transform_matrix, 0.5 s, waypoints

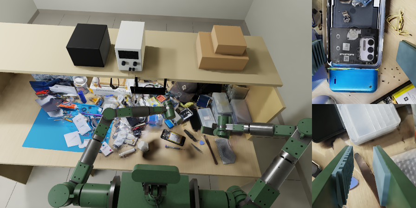R 437 -352 100, 46 -7 -88, -18 -98 -1, 21. L 548 -130 56, 21 -27 -94, -79 -61 0, 77. Camera -108 11 1195, 56 0 -83, 4 -100 3
right matrix: 0.870 -0.175 0.461 0.437 -0.159 -0.984 -0.075 -0.352 0.467 -0.008 -0.884 0.100; gripper: 0.021
left matrix: 0.571 -0.793 0.211 0.548 -0.745 -0.609 -0.272 -0.130 0.345 -0.002 -0.939 0.056; gripper: 0.077

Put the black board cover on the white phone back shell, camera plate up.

right matrix: 0.872 -0.182 0.455 0.437 -0.163 -0.983 -0.080 -0.352 0.461 -0.005 -0.887 0.100; gripper: 0.020
left matrix: 0.533 -0.731 0.426 0.511 -0.575 -0.682 -0.452 -0.124 0.621 -0.004 -0.784 0.106; gripper: 0.076
